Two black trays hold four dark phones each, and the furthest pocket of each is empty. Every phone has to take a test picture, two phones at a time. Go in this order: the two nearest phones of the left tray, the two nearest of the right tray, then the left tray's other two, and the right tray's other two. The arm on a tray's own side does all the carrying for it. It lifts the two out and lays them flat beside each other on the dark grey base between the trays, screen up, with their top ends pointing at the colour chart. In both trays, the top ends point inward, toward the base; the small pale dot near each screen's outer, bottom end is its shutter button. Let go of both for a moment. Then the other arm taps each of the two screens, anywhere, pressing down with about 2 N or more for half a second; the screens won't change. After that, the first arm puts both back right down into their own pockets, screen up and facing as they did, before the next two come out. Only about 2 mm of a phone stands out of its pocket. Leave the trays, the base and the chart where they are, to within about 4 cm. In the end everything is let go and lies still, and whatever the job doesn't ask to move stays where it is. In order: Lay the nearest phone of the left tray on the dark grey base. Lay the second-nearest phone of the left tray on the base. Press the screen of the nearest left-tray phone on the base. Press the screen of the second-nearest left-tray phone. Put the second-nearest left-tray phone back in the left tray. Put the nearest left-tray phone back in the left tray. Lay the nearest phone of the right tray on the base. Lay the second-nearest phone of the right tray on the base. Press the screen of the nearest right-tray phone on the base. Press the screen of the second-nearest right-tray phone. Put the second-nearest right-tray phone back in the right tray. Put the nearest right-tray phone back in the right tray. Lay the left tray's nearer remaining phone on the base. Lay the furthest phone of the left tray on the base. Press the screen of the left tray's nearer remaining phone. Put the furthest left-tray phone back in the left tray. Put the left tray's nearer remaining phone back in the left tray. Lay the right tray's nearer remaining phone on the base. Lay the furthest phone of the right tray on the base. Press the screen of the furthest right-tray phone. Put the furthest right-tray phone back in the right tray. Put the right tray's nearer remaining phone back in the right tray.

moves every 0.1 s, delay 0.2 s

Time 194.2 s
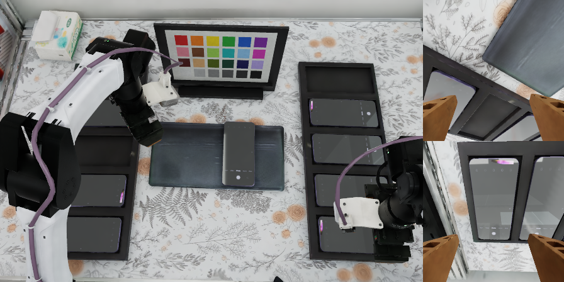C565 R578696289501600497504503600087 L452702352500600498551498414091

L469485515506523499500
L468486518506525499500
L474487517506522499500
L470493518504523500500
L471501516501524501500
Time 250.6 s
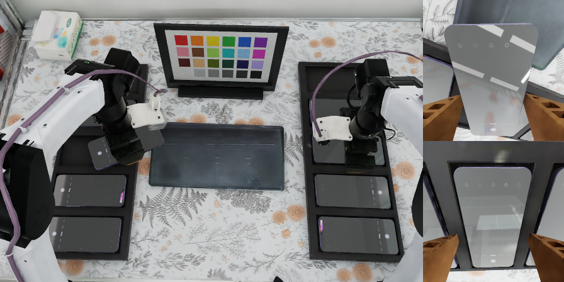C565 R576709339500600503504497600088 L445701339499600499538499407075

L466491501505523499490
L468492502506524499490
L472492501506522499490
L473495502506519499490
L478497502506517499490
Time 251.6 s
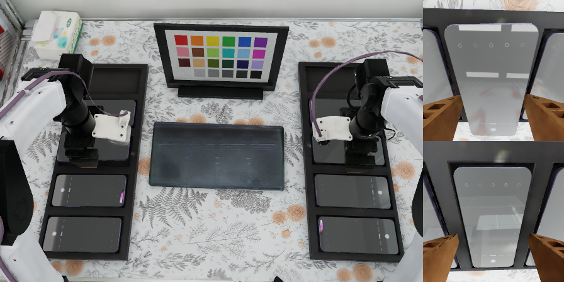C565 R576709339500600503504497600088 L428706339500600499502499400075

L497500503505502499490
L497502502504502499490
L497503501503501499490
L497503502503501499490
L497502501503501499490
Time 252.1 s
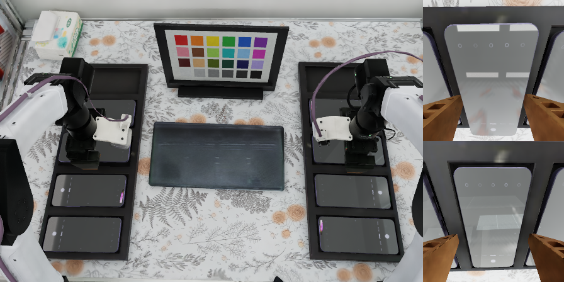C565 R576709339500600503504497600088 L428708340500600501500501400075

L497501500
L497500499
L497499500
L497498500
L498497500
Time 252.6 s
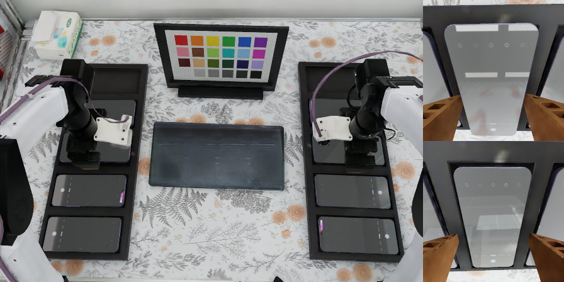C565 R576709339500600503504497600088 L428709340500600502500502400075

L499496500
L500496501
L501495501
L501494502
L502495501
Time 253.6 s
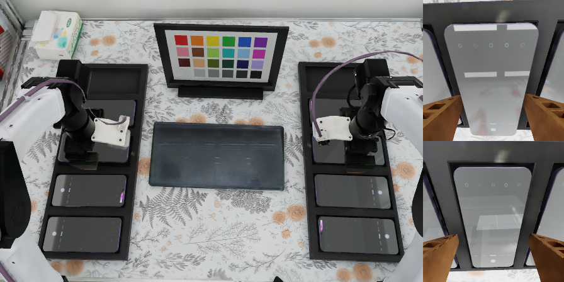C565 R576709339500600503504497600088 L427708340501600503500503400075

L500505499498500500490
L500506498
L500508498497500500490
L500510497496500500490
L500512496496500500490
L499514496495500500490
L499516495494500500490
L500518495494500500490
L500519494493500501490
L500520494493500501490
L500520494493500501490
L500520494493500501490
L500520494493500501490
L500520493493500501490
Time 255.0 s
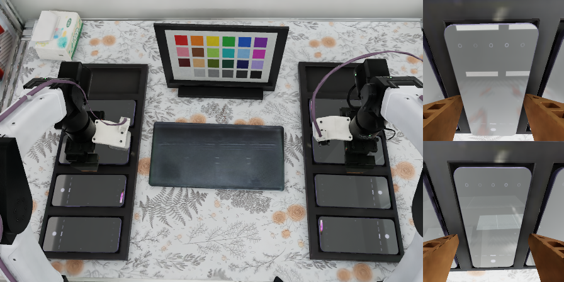C565 R576709339500600503504497600088 L427711339501600501500501400075

L500519493493500501490
L500520493493500501490
L500522492492500501490
L500500500500500500490
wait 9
L500501500500500500514
L500501500500500500514
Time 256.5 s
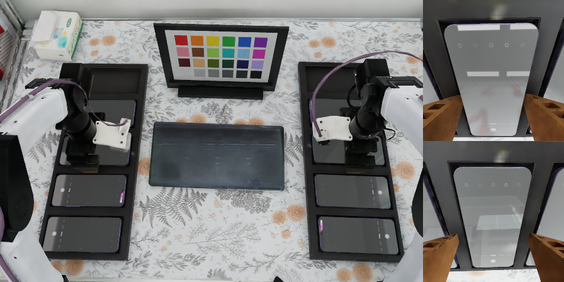C565 R576709339500600503504497600088 L427711339501600500500500400075

L500501499499500500511
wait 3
L500493502502500500500
L500485504505500500500
L500477506507500500500
L500471507510500500500
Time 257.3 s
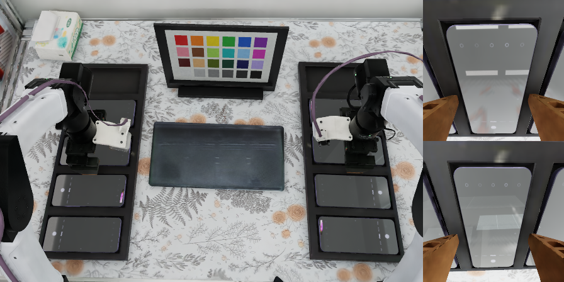C565 R576709339500600503504497600088 L427711339501600500500500400088

L500462501502500500500
L500457494493500500500
L500467492491500500500
L500482489491500500500
L500500482490500500500
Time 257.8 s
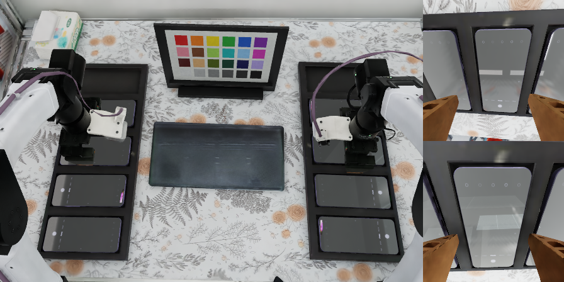C565 R576709339500600503504497600088 L427696344501600508499508400088

L500503484491500500500
L500503490494500500500
L500503492495500500500
L500502495496500500500
L500502497
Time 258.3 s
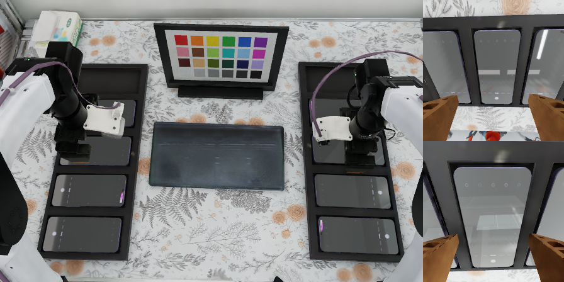C565 R576709339500600503504497600088 L427695340501600502499502400088

hold
hold
hold
hold
hold
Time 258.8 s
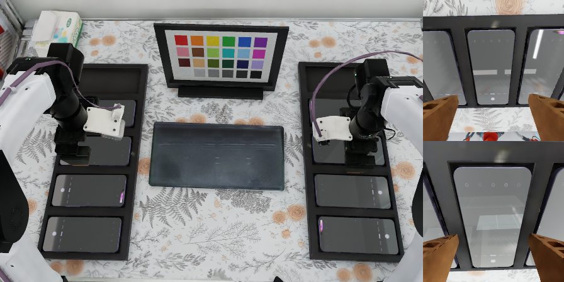C565 R576709339500600503504497600088 L427696339501600499499499400088

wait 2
R501502500
R501503500
R501505500499500500500
R501507499
R501508499498500500500
R501510498
R501511498497500500500
R501513497496500500500
R501514497496500500500
R501513497496500500500
R501512497497500500500
R501512497497500500500
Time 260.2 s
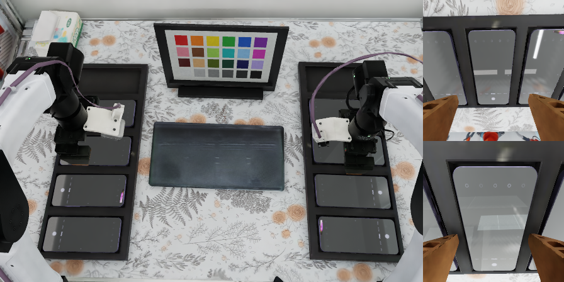C565 R576711339500600501504499600088 L427696339501600499499499400088

R501513497496500500500
R501514496496500500500
R501516496495500500500
R500500500500500500500
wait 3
R500501500500500500474
R500501500500500500474
R500501500500500500486
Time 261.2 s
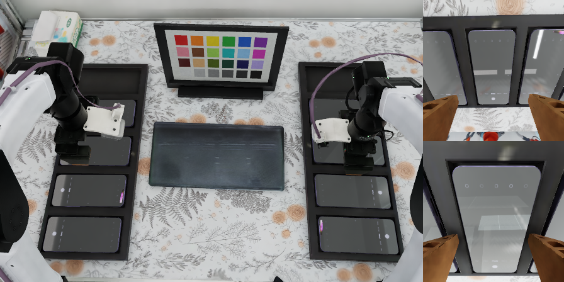C565 R576711339500600500504500600077 L427696339501600499499499400088

R500501499500500500488
R500501499500500500488
R500501499500500500488
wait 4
R500492502502500500490
R500483504505500500490
R500477506507500500490
R500470507510500500490
R500466508511500500490
R500466509511500500490
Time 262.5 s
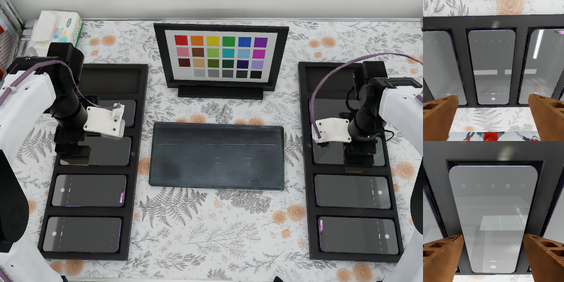C565 R576710339500600502504498600075 L427696339501600499499499400088

R500472509510500500490
R500477508508500500490
R493482506506504501490
R486485506505507501490
R473487505504515501490
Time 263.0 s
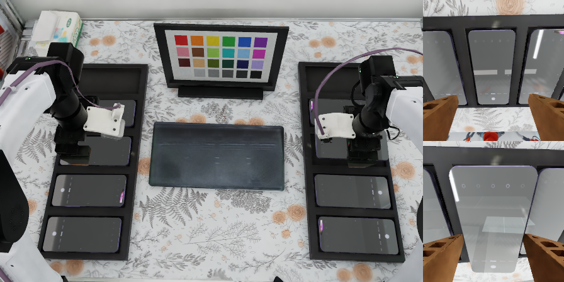C565 R576704340500600508504492600075 L427696339501600499499499400088

R461488504504521502490
R469487505504519501490
R470488505503523501490
R469490506502526501490
R476490507502523500490
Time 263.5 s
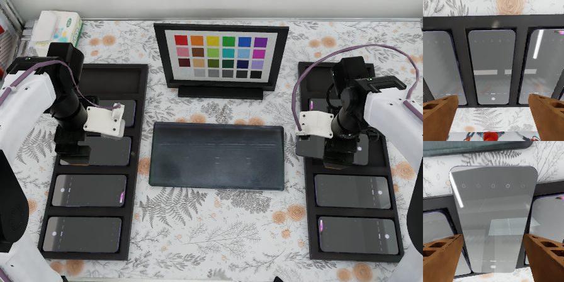C565 R563704339499600508519492598075 L427696339501600499499499400088

R470491507501523500490
R466494505500526500490
R474495504499522500490
R470495503499524500490
R468494503499526500490
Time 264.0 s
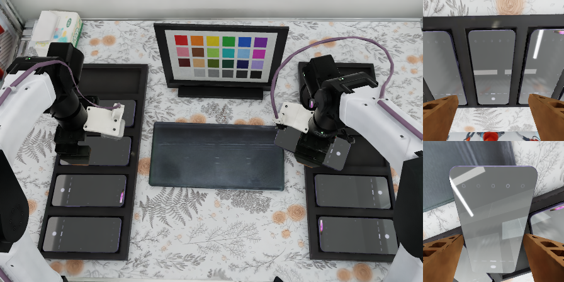C565 R550703340500600509543492590075 L427696339501600499499499400088

R475494504499522500490
R470494503499523500490
R467494501499526500490
R474494503499522500490
R469495502499523500490
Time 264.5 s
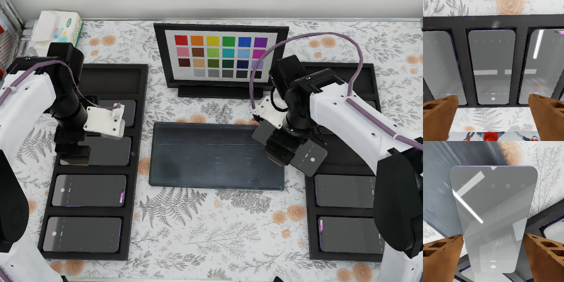C565 R539703340500600506564495576075 L427696339501600499499499400088

R467495501498526500490
R474495502499522500490
R469495500499523500490
R467495498498525500490
R473495501498521500490
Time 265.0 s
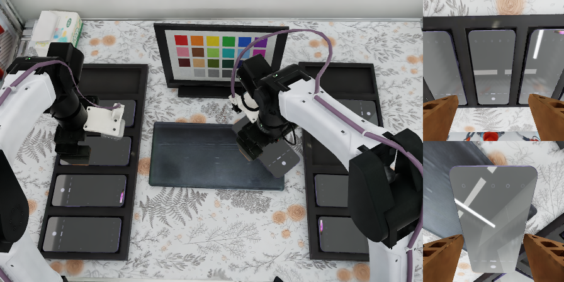C565 R526703339500600505580497559075 L427696339501600499499499400088

R468496500498523500490
R467497497497525500490
R473496499498521500490
R469498497498522501490
R467499495497525500490
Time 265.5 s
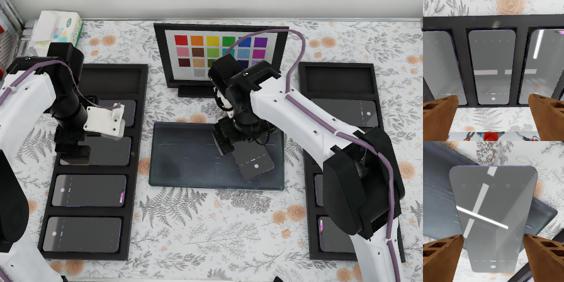C565 R512703340500600504593499538075 L427696339501600499499499400088

R473498498497521500490
R472501496497520500490
R476502493496520500490
R477502496497520500490
R482502496497516500490
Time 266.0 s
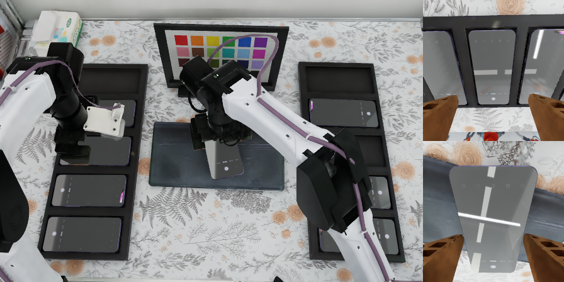C565 R501704340498600502599501516075 L427696339501600499499499400088

R486503495497513499490
R490504495497511499490
R491505496498509499490
R492505496498508499490
R493503497499506499490
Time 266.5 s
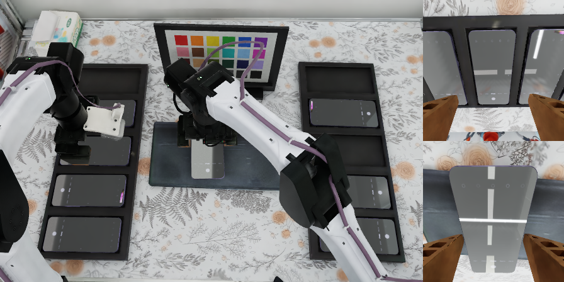C565 R494706340497600501600503501075 L427696339501600499499499400088

R494503498499504499490
R497505498500503499490
R498506499
R498507499
R497505500
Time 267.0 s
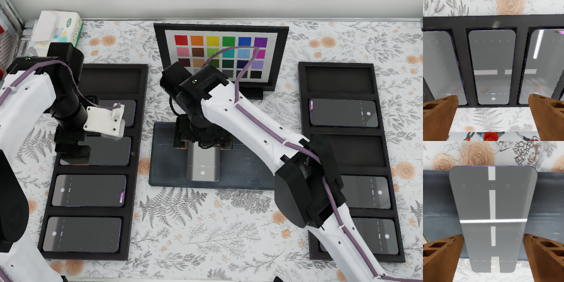C565 R493708339498600500600502497075 L427696339501600499499499400088

R496502502
R496501502
R496501502
R496501501
R496500501
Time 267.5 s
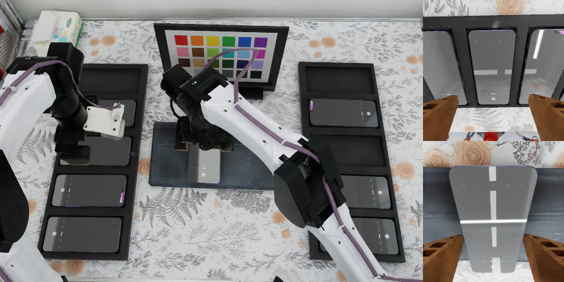C565 R493709338498600499600502496075 L427696339501600499499499400088

R497500502
R499500502
R500500503
R500500503
R500500503
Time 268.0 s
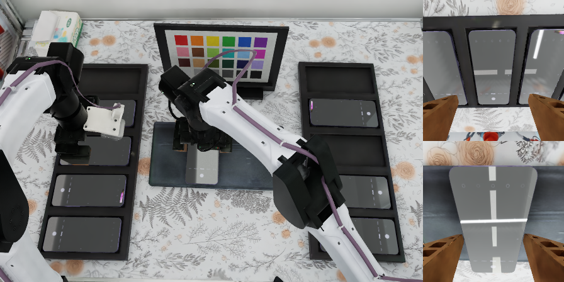C565 R492709338498600499600502495075 L427696339501600499499499400088

R500500503
R500499503
R500498502
R500498502
R501499501
hold
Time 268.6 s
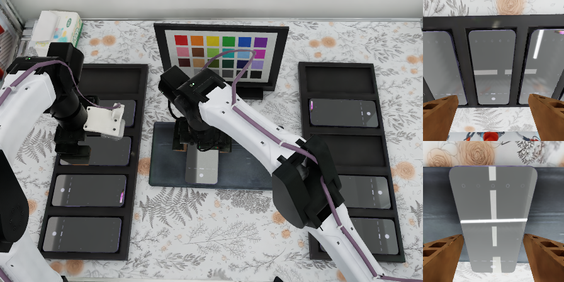C565 R492709339498600500600502495075 L427696339501600499499499400088

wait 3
R502505499498500499490
R503511498497500498490
R503515497497500497490
R503517496496499496490
R503515496496500497490
R504514496497500497490
R504512496497500497490
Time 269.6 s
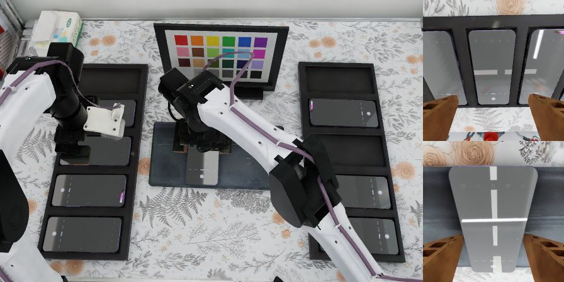C565 R492712339499600499600501495075 L427696339501600499499499400088

R503509496497500498490
R503509496497500498517
R503509496497500498517
R503509496498499498513
R503509496498499498500
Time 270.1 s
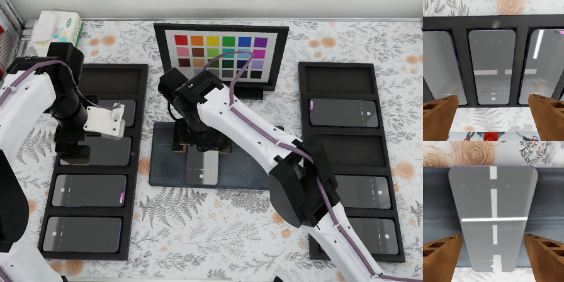C565 R492712339499600499600501495090 L427696339501600499499499400088

R503509496498500498500
R503509497498500498500
R502500498499500499500
R500490500501500501500
R498477501503500503500
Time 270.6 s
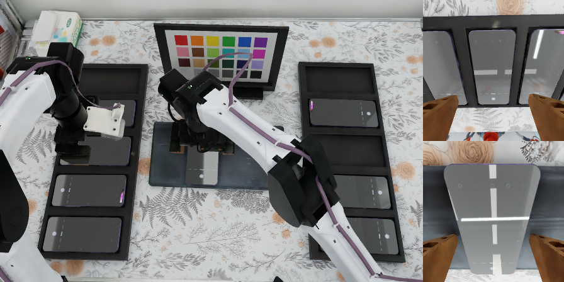C565 R492714338500600498600499495090 L427696339501600499499499400088

R497467503505500505500
R496458504507500507500
R495448505508500509500
R502448505508496508500
R510453505507492507500
R524463504506485505500
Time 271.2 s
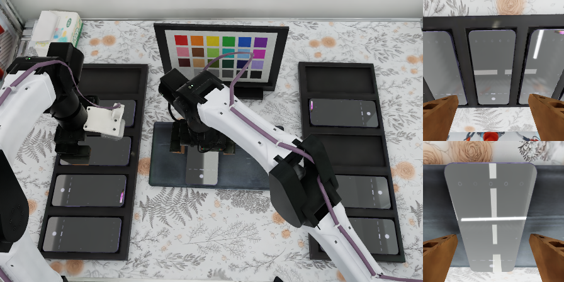C565 R492709338498600500600502496090 L427696339501600499499499400088

R536470506505480504500
R531472509505482505500
R529471512507479506500
R528471511507476507500
R524472506506478506500
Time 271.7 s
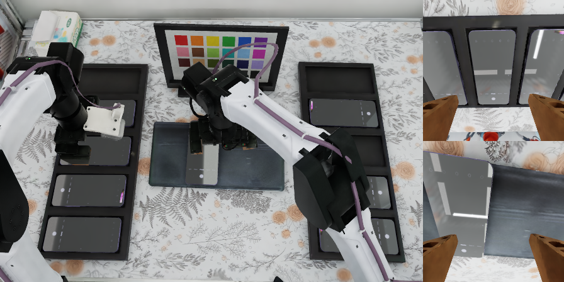C565 R506706338500600498599500512090 L427696339501600499499499400088

R527472509506477506500
R530473510506476506500
R525475507506478506500
R528474508506477506500
R530474509506475506500
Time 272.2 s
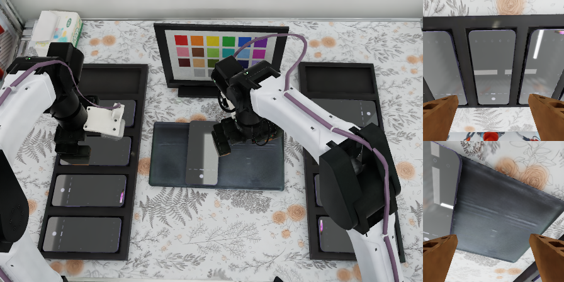C565 R520706339501600497593500536090 L427696339501600499499499400088

R525475508506478505500
R529476509506477505500
R531477510506475505500
R526477508506478505500
R529477511506477505500
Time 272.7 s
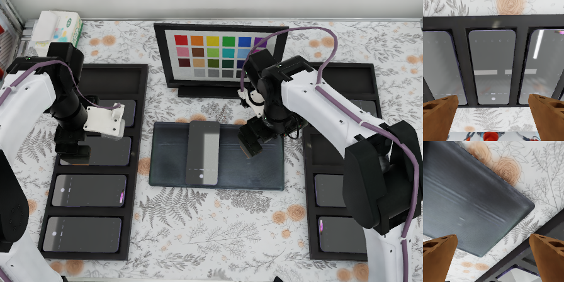C565 R534705341501600497582501557090 L427696339501600499499499400088

R530477512506475504500
R525478509506477504500
R529478511506477504500
R532477512506475503500
R526477511506478503500
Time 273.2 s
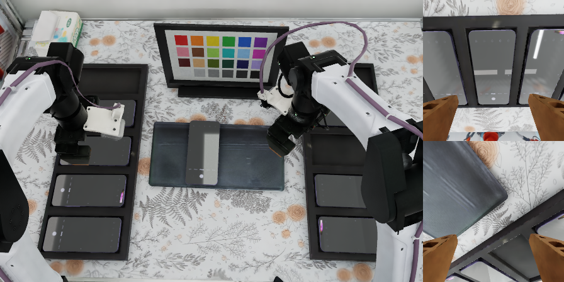C565 R547705345501600497567502574090 L427696339501600499499499400088

R529477514506476503500
R530477517506474502500
R525477517506477502500
R528479521505477502500
R530484521503475501500
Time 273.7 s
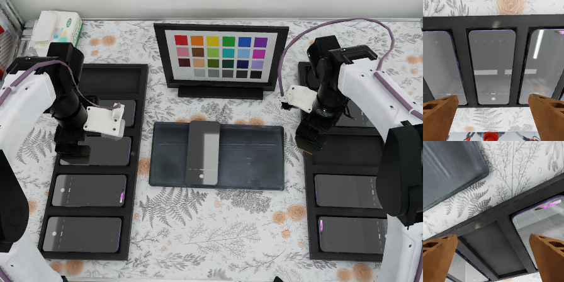C565 R561703350500600499547501588090 L427696339501600499499499400088

R525489516501478500500
R527496516499477499500
R524498515498476499500
R521497516498478499500
R519498513498480499500
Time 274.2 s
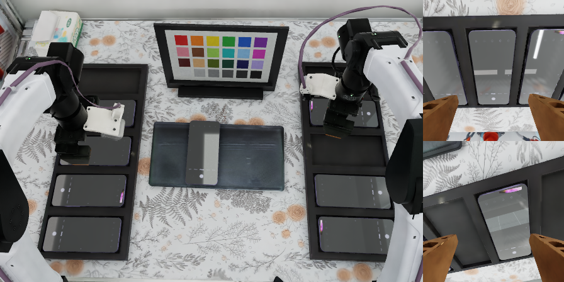C565 R571702360500600504524496597090 L427696339501600499499499400088

R515498510498483499500
R509497504498487500500
R505500499498491501500
R502503495498494501500
R501504495498496501500
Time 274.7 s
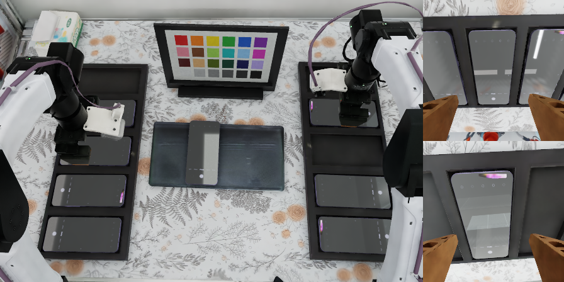C565 R577704366501600504507496600090 L427696339501600499499499400088

R501507495498498501500
R501509495
R501510497
R501510498
R501509500
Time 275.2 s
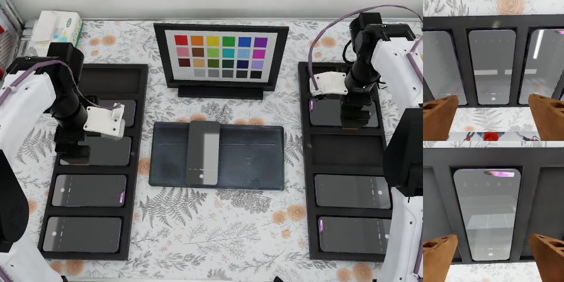C565 R577706365501600502505498600090 L427696339501600499499499400088

R501506499
R501503500
hold
hold
hold
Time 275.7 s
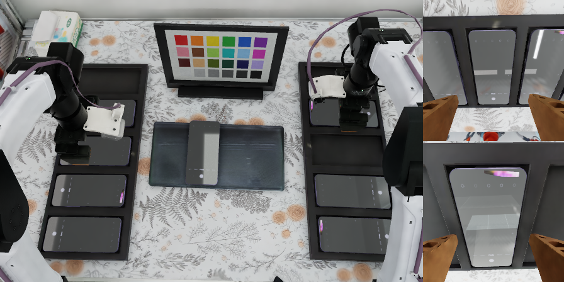C565 R577708365501600502505498600090 L427696339501600499499499400088

hold
hold
hold
hold
R498498500
R498498500
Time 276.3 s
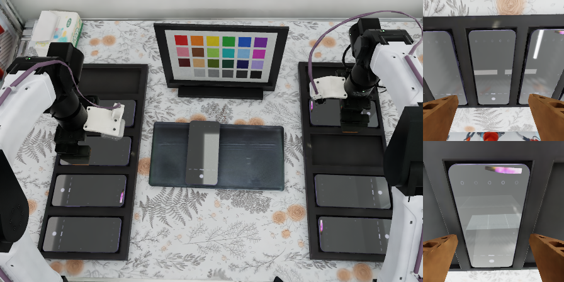C565 R578709365501600502504498600090 L427696339501600499499499400088

R498498500
R498500500
R498502500499499501500
R498504499
R498505499498499501500
R498507499
R498509498497500500500
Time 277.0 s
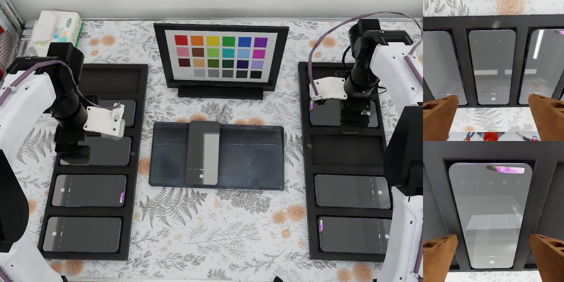C565 R578710364501600502504498600090 L427696339501600499499499400088

R498510498497500500500
R498511498497500501500
R500500500500500500500
hold
hold
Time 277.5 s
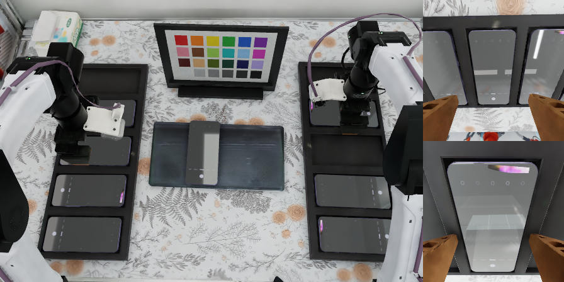C565 R578711364501600500503500600090 L427696339501600499499499400088

hold
R500501500500500500471
R500500500500500500471
R500500501500500500484
R500500501500500500488
R500500501500500500488
R500500501500500500488
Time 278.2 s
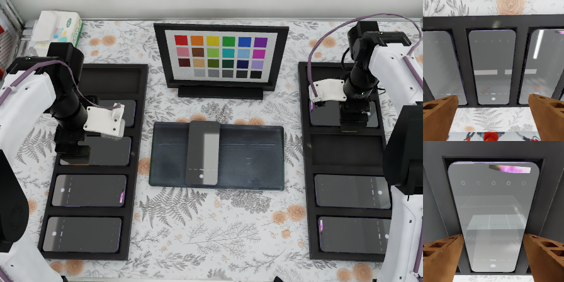C565 R578711364501600500503500600075 L427696339501600499499499400088

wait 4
R500489503503500500490
R500478506506500500490
R500469507508500500490
R500461508510500500490
R500455509512500500490
R500448510513500500490
R500447509514500500490
R500449509513500500490
R496458503511504500490
R493466497509508501490
R485471487507516501490
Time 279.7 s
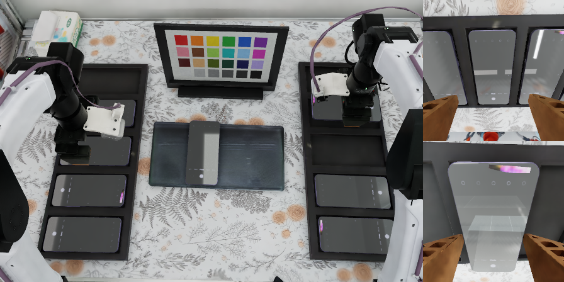C565 R578704365501600506503494600075 L427696339501600499499499400088

R479473480506523501490
R471474478507527502490
R468473479507529501490
R469474482508531501490
R471474484508533501490
